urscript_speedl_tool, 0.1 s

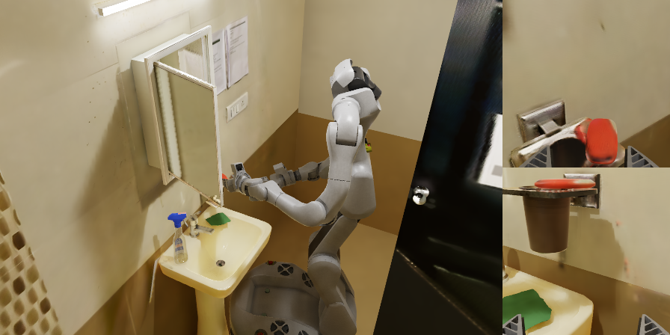R -7 1380 1819, -96 25 -12, -13 0 99, 85. L -118 1229 1702, -41 43 81, 90 1 45, 54. Camera 1474, 0 56 83, 100 0 0

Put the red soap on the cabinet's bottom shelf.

speedl(in_tool([0.006, 0.007, -0.016, 0.00, 0.00, 0.00]), a=5) # right
rq_move(72) # right
speedl(in_tool([-0.015, 0.014, 0.025, -0.02, 0.01, -0.01]), a=5) # left
rq_move(138) # left
